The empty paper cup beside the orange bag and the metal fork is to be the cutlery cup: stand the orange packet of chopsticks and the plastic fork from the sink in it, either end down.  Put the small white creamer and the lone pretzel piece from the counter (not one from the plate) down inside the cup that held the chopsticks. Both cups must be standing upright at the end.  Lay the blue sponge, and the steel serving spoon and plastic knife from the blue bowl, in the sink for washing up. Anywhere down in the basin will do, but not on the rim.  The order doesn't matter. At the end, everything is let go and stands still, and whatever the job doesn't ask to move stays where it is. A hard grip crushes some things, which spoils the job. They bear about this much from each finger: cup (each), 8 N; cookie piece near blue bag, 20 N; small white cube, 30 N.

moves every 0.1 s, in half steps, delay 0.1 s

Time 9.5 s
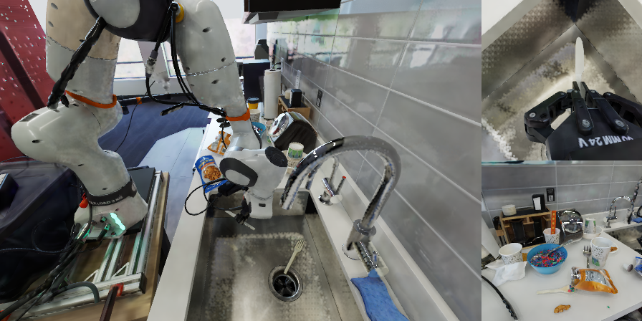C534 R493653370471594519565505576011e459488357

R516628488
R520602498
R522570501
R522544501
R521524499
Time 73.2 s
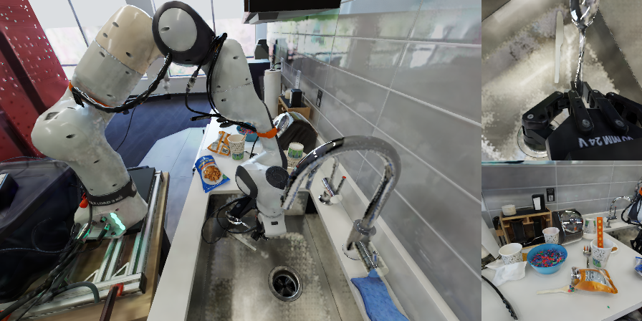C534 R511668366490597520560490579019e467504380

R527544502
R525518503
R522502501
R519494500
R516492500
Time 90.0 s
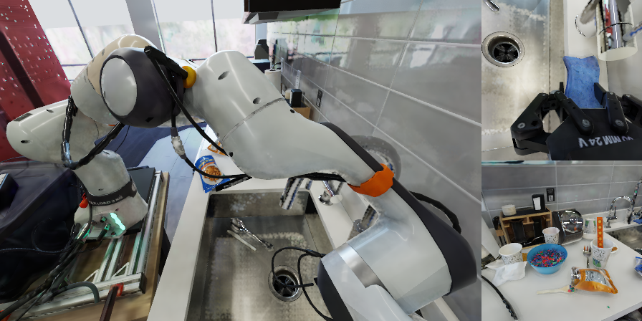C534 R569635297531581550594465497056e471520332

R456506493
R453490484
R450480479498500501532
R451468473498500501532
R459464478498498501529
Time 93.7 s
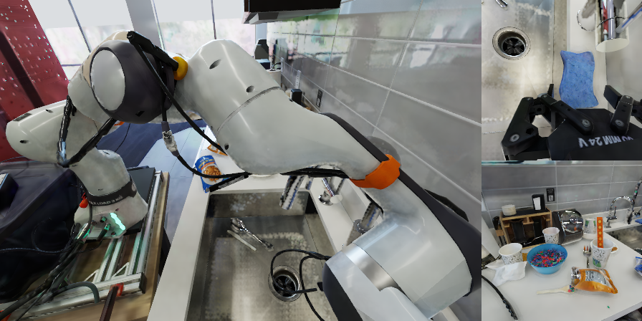C534 R567631292528584546595469499088e470519331

R520520509
R516520511
R513522513
R513526518
R511530519
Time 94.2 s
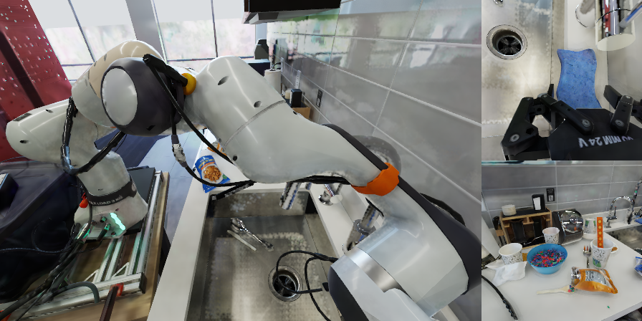C534 R570635293527584547595470500088e471523331

R509524515
R506518510
R502510503
R498506501
R499504503
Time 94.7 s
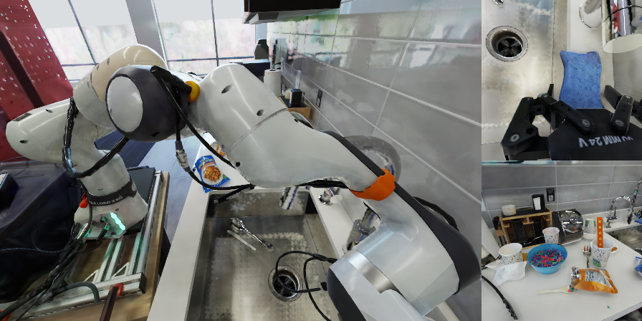C534 R570638295526584548596471500088e472525331

R499504503
R499504503499504503468
R499504503499504503468
R499504503499504503471
R499504503499504503480
R499504503498504501485
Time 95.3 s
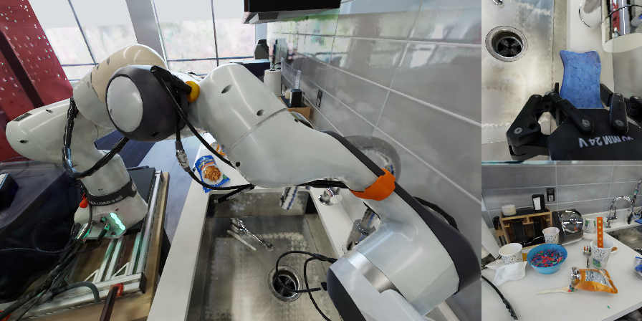C534 R570638295526584547596471500071e472525331

R499504503498504501485
R499504503500502500485
R497502502
R497502502
R497502502
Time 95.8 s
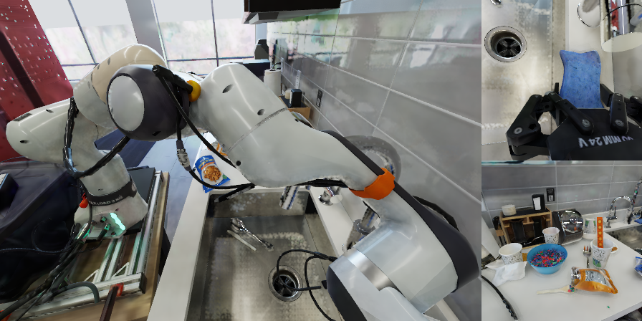C534 R570638295526584547596471498071e472525331

R497502502
R497502502
R497502502
R497502502
R497502502
R497502502
R497502502
R497502502
R497502502
R496502500
R496502500
R496502500
R498502501
R498502501
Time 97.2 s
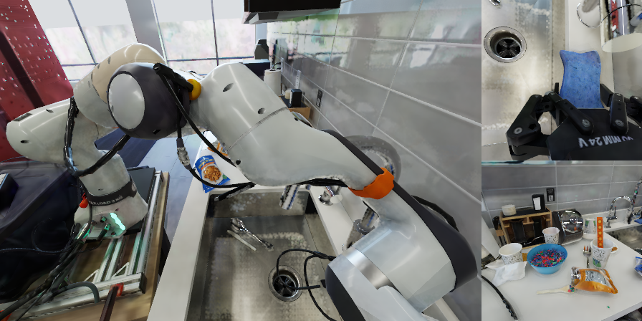C534 R570638296527584547596471498071e472525331

R491496496
R483490491
R464472479
R448454468
R423450465499502503490
R408446467501504502490
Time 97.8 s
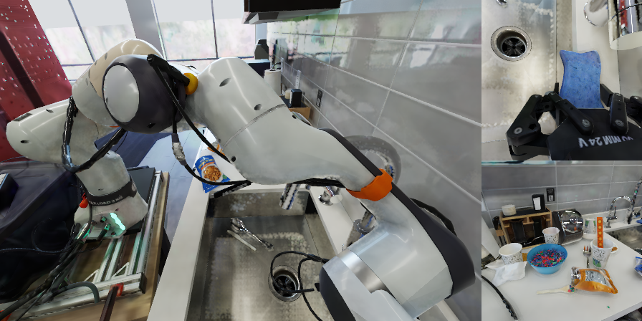C534 R565638293526585546596472498071e471521332

R382468482501508502490
R365488497501512502490
R357518511499522503490
R357538522498530504490
R370562531496540509490
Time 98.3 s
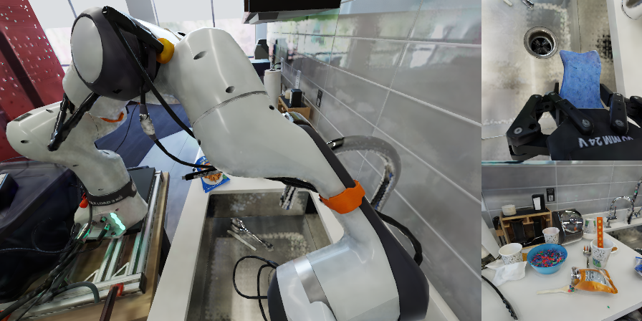C534 R544640289524586545597476493071e467510332

R384578539495548515490
R408592541494552517490
R426602540492554519490
R461600524494544513490
R488600507495532508490
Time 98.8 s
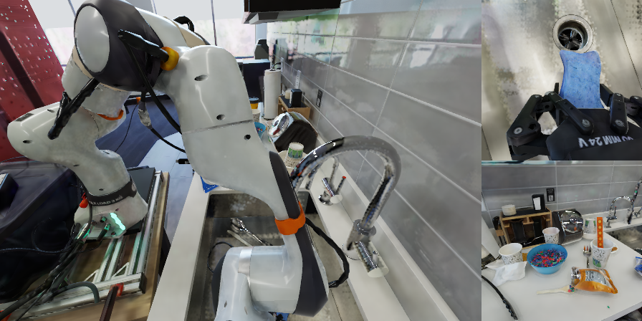C534 R515661297525590535593488465071e468508336

R516584492497522502490
R535572481499514498490
R548550476499510494490
R555534472499508491490
R556516473499506491490
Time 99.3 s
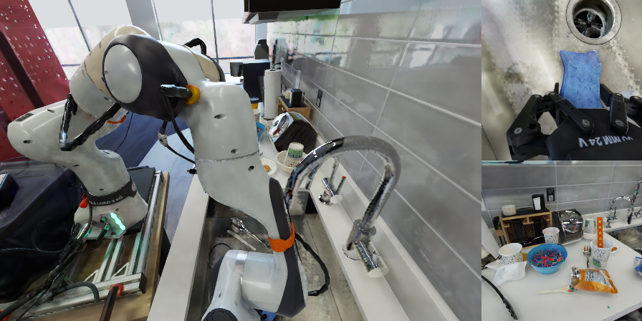C534 R508675301522592532590493457071e471516336

R556506473498506489490
R556500476498506489490
R554498477499506491490
R550498479499506491490
R549498477499506491490
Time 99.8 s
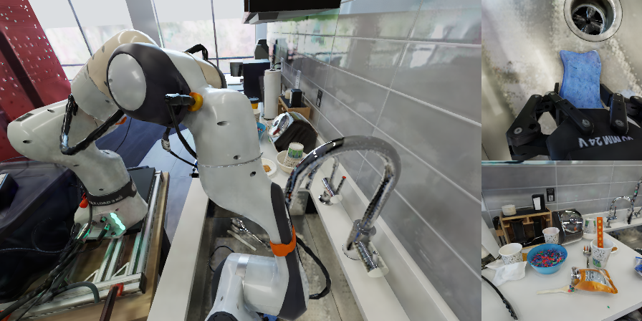C534 R509678300523592531590493456071e472518336

R544498481500506493490
R531500486500504496490
R518502491
R506502499
hold
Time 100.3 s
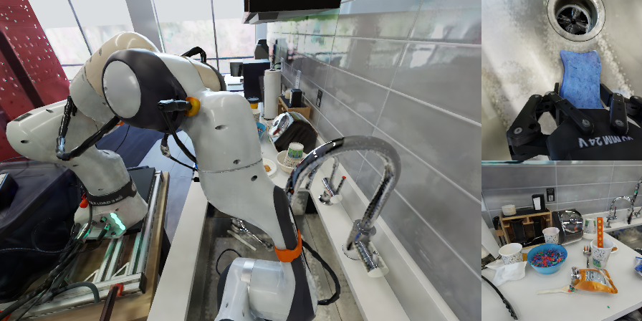C534 R515677297527591530588489454071e471519333

R498500504
R498498504
R498498504
R498498504
R498498504
R498498504
R498498504
R497498502
R496498500
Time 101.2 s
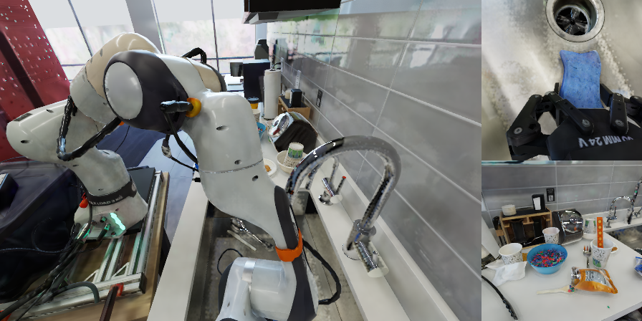C534 R516677297527591530588489454071e472520333

R495498499
R495498499
R495498499500500500517
R495498499500500500517
R495498499500500500517
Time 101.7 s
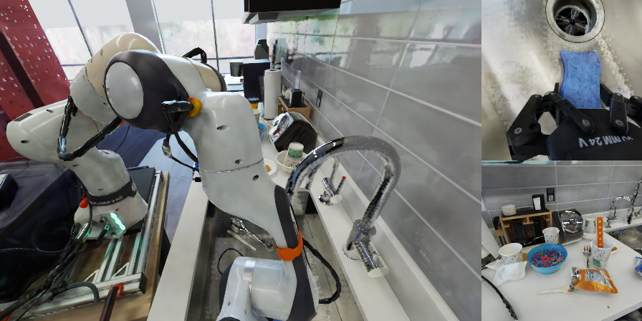C534 R516678297527592530588489454075e472520334

R497498499500500500509
hold
R502496499
R502474499
R502452499
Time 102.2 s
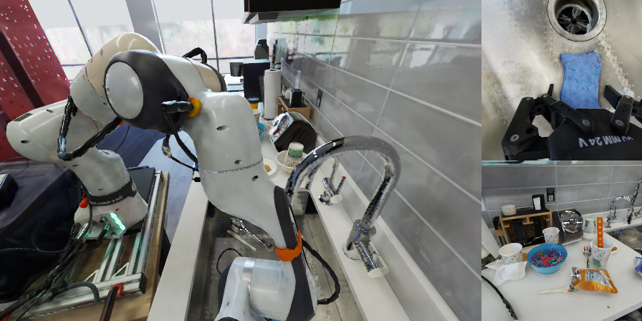C534 R515678297526592530588490454088e471519334

R501406502
R500368504
R500334512
R499316517
R494320525508500498500
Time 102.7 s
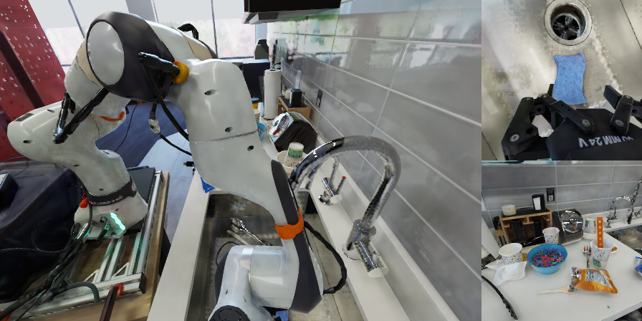C534 R516662294526593527588489455088e468508337

R490334527508500498500
R486374527509500499500
R485408525507500500500
R487448522507500500500
R490474518
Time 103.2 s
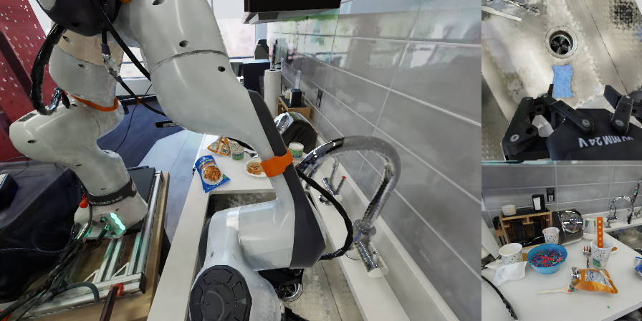C534 R516637295527592528588488454088e458490342

R493490516
R496494512
R497494511
R500492507
R502492503
